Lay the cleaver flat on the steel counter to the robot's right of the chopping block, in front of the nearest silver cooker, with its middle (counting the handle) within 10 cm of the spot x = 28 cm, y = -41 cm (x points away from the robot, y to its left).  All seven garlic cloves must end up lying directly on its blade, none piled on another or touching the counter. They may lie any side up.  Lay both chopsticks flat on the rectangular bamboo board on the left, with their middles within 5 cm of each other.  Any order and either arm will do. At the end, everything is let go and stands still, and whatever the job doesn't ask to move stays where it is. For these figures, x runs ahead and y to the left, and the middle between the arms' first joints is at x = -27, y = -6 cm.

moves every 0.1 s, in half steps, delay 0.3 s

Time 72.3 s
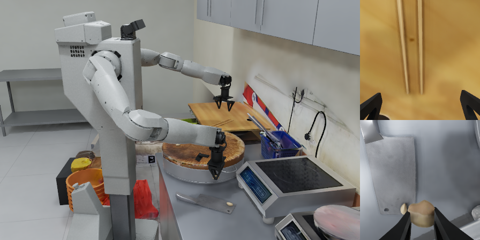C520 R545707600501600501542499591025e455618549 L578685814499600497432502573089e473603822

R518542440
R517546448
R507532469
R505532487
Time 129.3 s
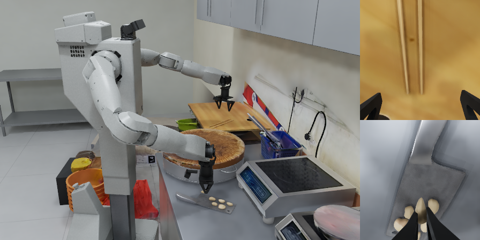C520 R528719593498600501510499600010e445617543 L578685814499600497432502573089e473603822

R502522498
R498524500
R498524500
R498522500
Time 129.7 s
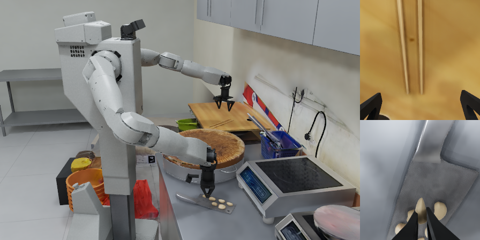C520 R532722591501600501510499599010e447618544 L578685814499600497432502573089e473603822

R500518498
R500516500
R498516500
R498516500
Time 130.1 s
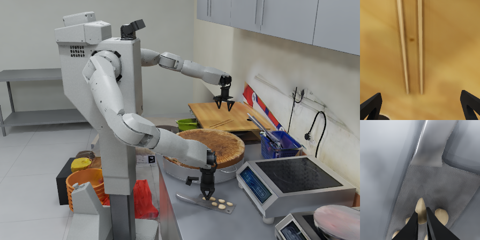C520 R532726591500600501510499599010e447620545 L578685814499600497432502573089e473603822

R498510498498500500519
R498504498498500500519
R500502500500500500516
hold
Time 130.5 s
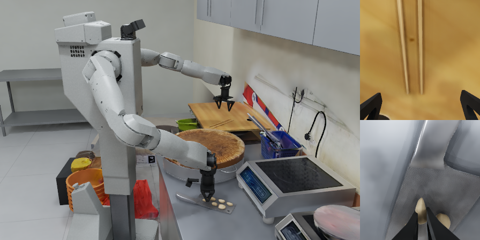C520 R532728591500600501510499599011e448621546 L578685814499600497432502573089e473603822

hold
hold
R500486500
R500472500
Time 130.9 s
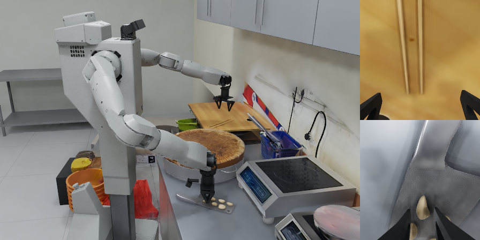C520 R532728591500600501510499599027e448620545 L578685814499600497432502573089e473603822

R499450506
R499432514
R500426520
R497430532
R491442545500496500500
R487450552500494500500
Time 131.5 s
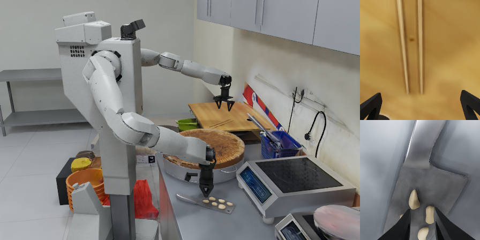C520 R530718595500600500510500600027e447617544 L578685814499600497432502573089e473603822

R490454555502490500500
R488456562502488500500
R490458561500486498500
R489458566502484498500
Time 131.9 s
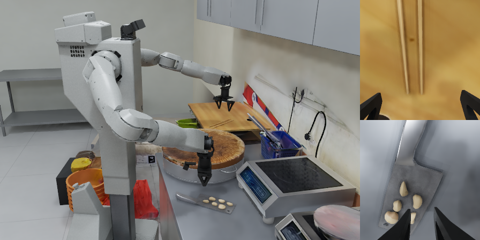C520 R527708603499600500507500600027e447614542 L578685814499600497432502573089e473603822

R487460566502482500500
R487462564500482500500
R487466566500482500500
R485468570502480500500
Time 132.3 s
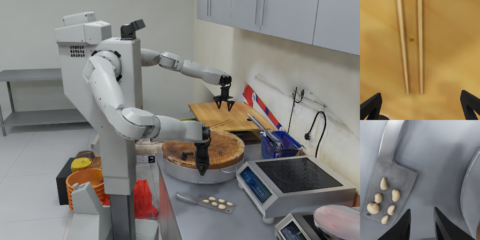C520 R525700615500600500497500600027e450613543 L578685814499600497432502573089e473603822

R483474572502480500500
R483478572500482500500
R481482572500482500500
R482484574502480500500
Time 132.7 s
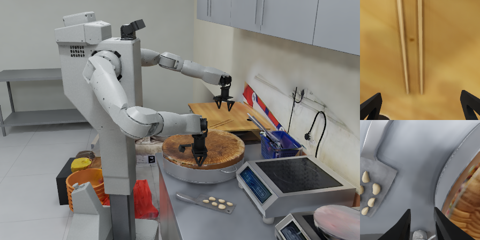C520 R522695627501600500484500599027e455614546 L578685814499600497432502573089e473603822

R482488574502480502500
R484494574500482500500
R484496574500482500500
R482494576500480500500
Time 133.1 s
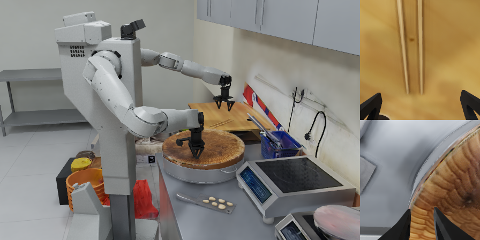C520 R519692641500600501472499596027e461615552 L578685814499600497432502573089e473603822

R482494574500480500500
R482494574502482500500
R482496574502482500500
R482496574500480500500
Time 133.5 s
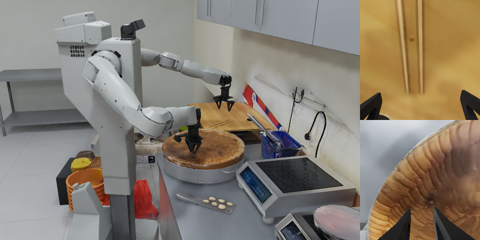C520 R515692655500600500461500592027e468618559 L578685814499600497432502573089e473603822

R482496574500480500500
R482494576500482500500
R484494574500482500500
R483496572500482500500
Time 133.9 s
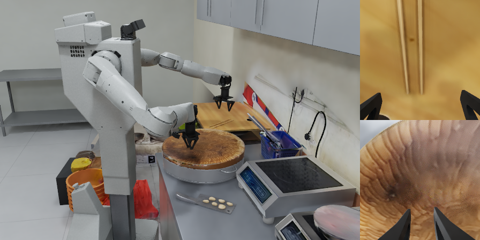C520 R511691669500600501449499586027e475621568 L578685814499600497432502573089e473603822

R483496572500482500500
R483496572500482500500
R483496572500480500500
R484496574500480500500
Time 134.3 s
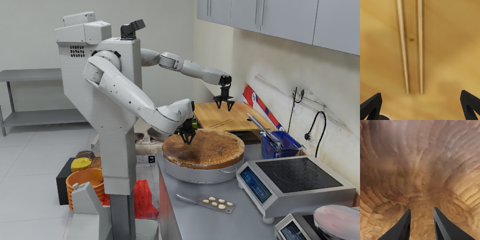C520 R508691683500600501439499580027e482623578 L578685814499600497432502573089e473603822

R481496572500482500500
R481496572500482500500
R481496572500482500500
R483496572500482500500
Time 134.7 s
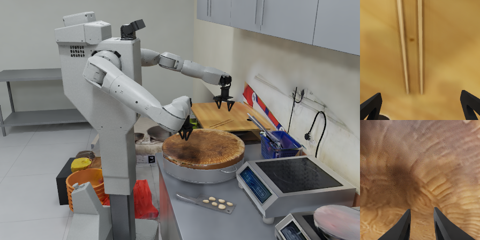C520 R504691699500600501429499570027e488624591 L578685814499600497432502573089e473603822

R483496572500486500500
R482496574500488500500
R481496572500490500500e524490572
R481496570500492500500e521488570
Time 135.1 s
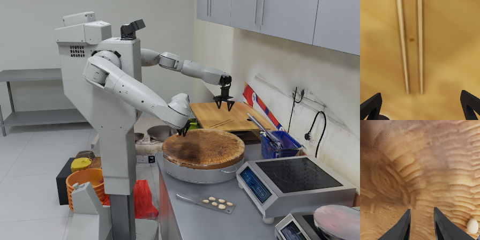C520 R501690711499600501422499563027e492625603 L578685814499600497432502573089e473603822

R491494547
R494496539
R492500537
R496504535
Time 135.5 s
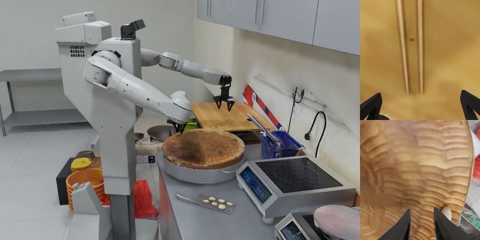C520 R497690725499600501418499558027e495625615 L578685814499600497432502573089e473603822

R495502525
R490504523
R492506519
R494508517
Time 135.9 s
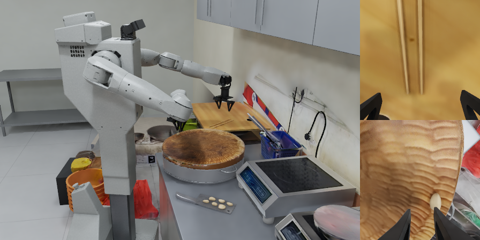C520 R497690729500600501419500559027e496625620 L578685814499600497432502573089e473603822

R495508515
R497506510
R496510504
R498514500
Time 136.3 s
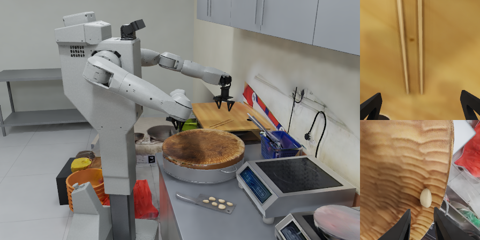C520 R496691732499600501419499559027e496626624 L578685814499600497432502573089e473603822

R500516500
R500510500
hold
hold
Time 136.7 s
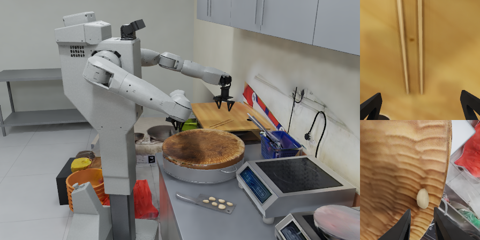C520 R496693733500600500419499559027e495627625 L578685814499600497432502573089e473603822

hold
R502510502
R502520504
R500530502500500498500
R496534500
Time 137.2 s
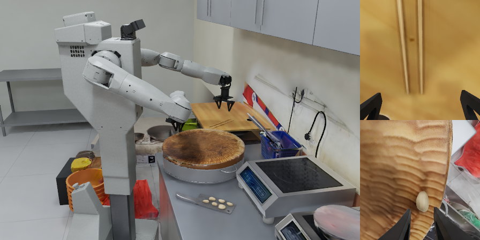C520 R496694733500600501419499559027e495628625 L578685814499600497432502573089e473603822

R494528501
R494518501
R498508500498500500473
R498506498498500500473
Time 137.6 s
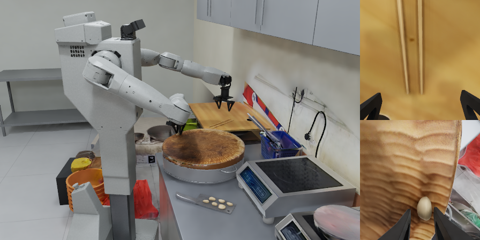C520 R496700734501600501419500559027e493631626 L578685814499600497432502573089e473603822

R494506501500500502486
R492506501500500502491
R490506501500500504491
R492506501500498504491
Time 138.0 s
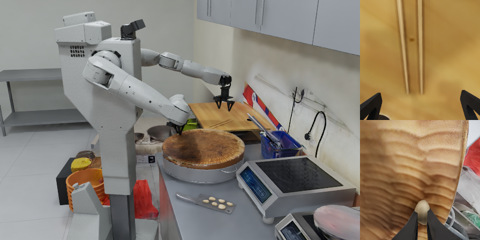C520 R497699733502600500419502559010e493631626 L578685814499600497432502573089e473603822

R492488501
R492470501
R496456498
R506448499
R512466501
R508486499
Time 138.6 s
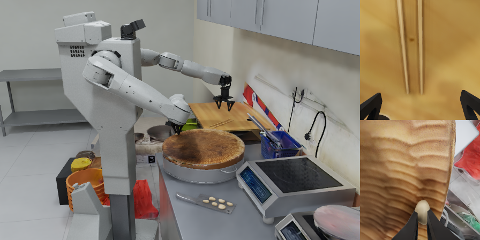C520 R494697733499600500419499558010e494630626 L578685814499600497432502573089e473603822

R504496498
hold
hold
hold
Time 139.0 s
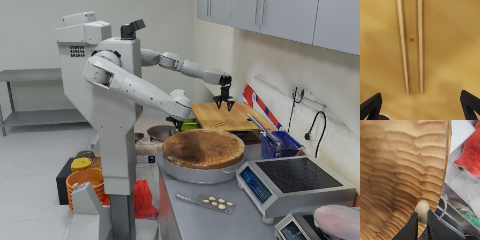C520 R496692734500600500418500558010e496626626 L578685814499600497432502573089e473603822

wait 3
R503500486
R507500471
R513500448500502500491
R523502429
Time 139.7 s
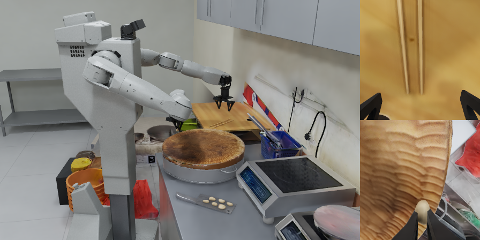C520 R496692734500600500418500558010e496626624 L578685814499600497432502573089e473603822

R526502421500508498491
R526500423500510498491
R524498425500512498491
R525498427500516498491
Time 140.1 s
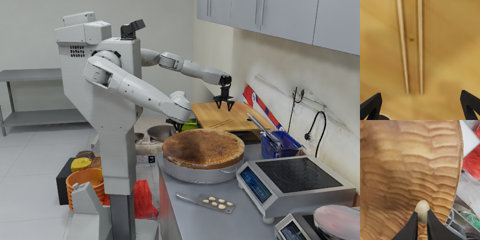C520 R497693722500600500420500559010e495626615 L578685814499600497432502573089e473603822

R525498427500518500491
R524498425500520500491
R524498425502520498491
R520498424502520500491
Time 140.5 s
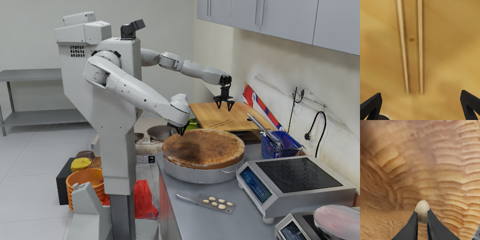C520 R501693709500600500426500567010e492625601 L578685814499600497432502573089e473603822

R520502424500520500491
R522502423500520500491
R521500427500520500491e461506438
R518498426500520500491e457508438
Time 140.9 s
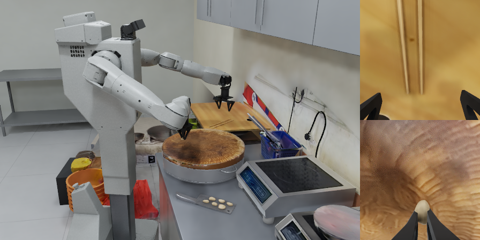C520 R506692693500600500437500578010e486623587 L578685814499600497432502573089e473603822

R514504424500520500491
R512506424500520500491
R516504424500520500491
R520500425500520500491
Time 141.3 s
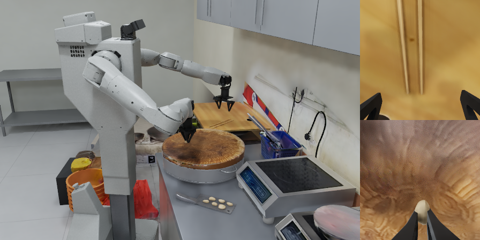C520 R509692679501600500448500586010e480623575 L578685814499600497432502573089e473603822

R520500425500520500491
R520500425500520500491
R518500426500520500491
R516500426500520500491e457494454
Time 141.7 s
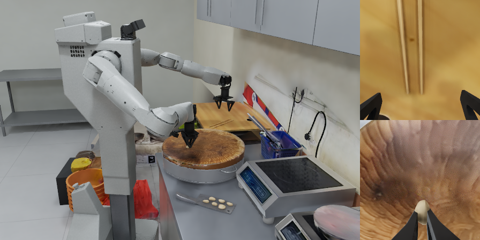C520 R513692666501600500459500591010e474621566 L578685814499600497432502573089e473603822

R516500426500520500491e455494456
R514504426500520500491
R514508424500520502491
R516508426500520502491
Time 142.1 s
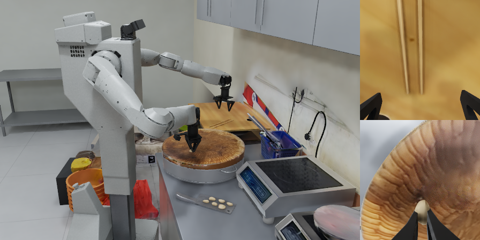C520 R517692651502600500473501596010e466619557 L578685814499600497432502573089e473603822

R520510424500522500491
R520514425500522500491
R517522428500520500491
R517526428500520500491
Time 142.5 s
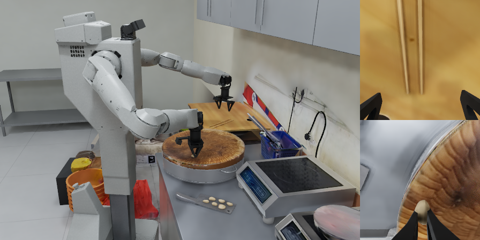C520 R520694637501600500487500599010e459617551 L578685814499600497432502573089e473603822

R517530430500520500491
R517534432500520498491
R517540434498516498491
R513542436498514500491
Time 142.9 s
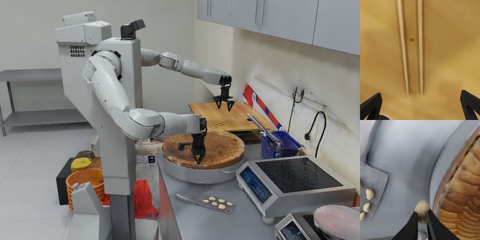C520 R524699624500600501500499600010e453616547 L578685814499600497432502573089e473603822

R514546438500510500491
R514548442500506500491
R512554442
R511554451
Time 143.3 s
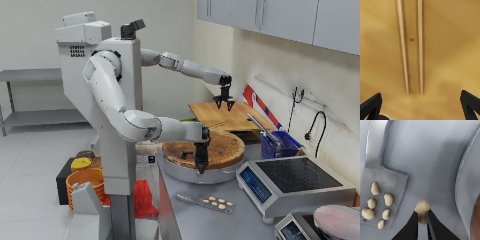C520 R527707613501600501509499600010e450617545 L578685814499600497432502573089e473603822

R503536472
R500536482
R503536490
R505538485
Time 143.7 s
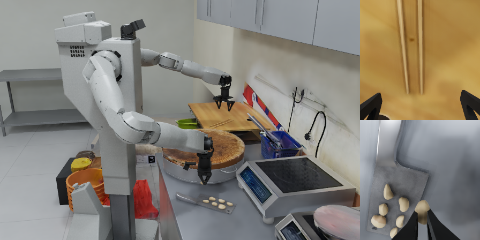C520 R529715604501600500512500599010e448618545 L578685814499600497432502573089e473603822

R499526492
R500522498
R502520500
R502522500
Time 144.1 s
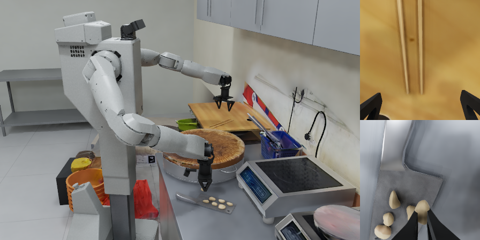C520 R529721602501600500512500599010e448620546 L578685814499600497432502573089e473603822

R498520502
R500516500
R500514500
R502514500
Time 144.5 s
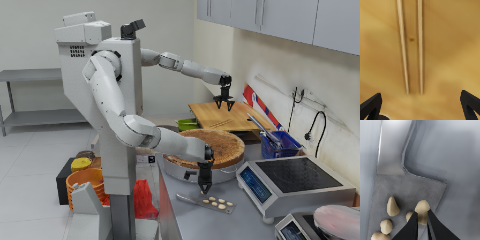C520 R529725602501600500511500599010e448622547 L578685814499600497432502573089e473603822

R500514500
R500508502500500500519
R500502502500500500519
R502500502500500500516
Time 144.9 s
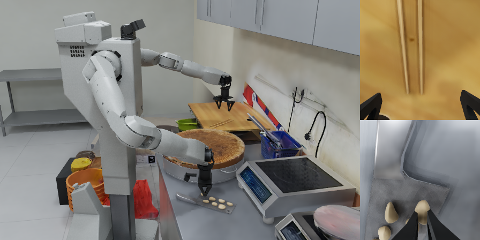C520 R529727601500600500511500599011e449623547 L578685814499600497432502573089e473603822

R502500500
R502498500
hold
hold
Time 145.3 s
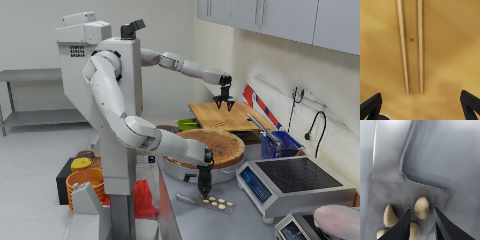C520 R529727602500600500511500599027e449623547 L578685814499600497432502573089e473603822

R500488500
R500474500
R498452500
R502434498
R506424483500500498523
R506424479500500498523
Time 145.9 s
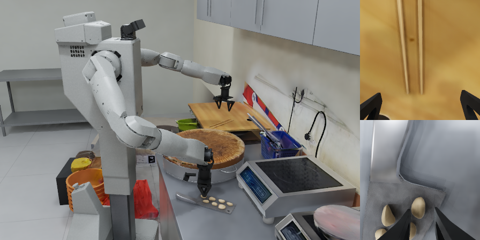C520 R528725604500600501510499599027e448622546 L578685814499600497432502573089e473603822

R502430480500500498537
R498436482500500500526
R498448482500500500529
R500456482500500500517
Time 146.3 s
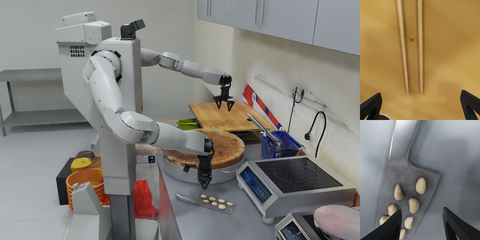C520 R529710601501600501510499599059e446616543 L578685814499600497432502573089e473603822

R501470486500500500511
R501478492
R500488496e501484494
R500494500e504486496
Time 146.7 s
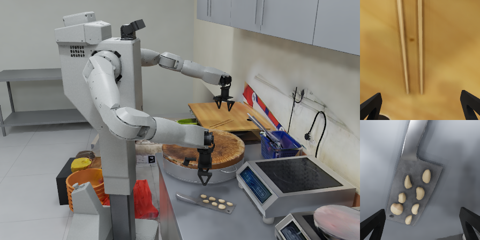C520 R529702598500600501510499599088e445612540 L578685814499600497432502573089e473603822

R504492500
R504492500
hold
hold
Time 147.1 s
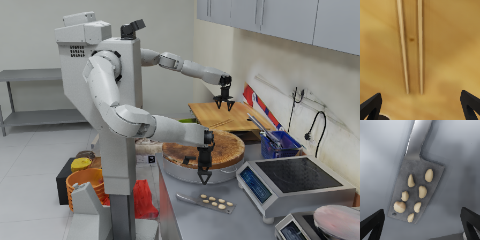C520 R528701597500600500510500600089e445610539 L578685814499600497432502573089e473603822

hold
hold
hold
hold
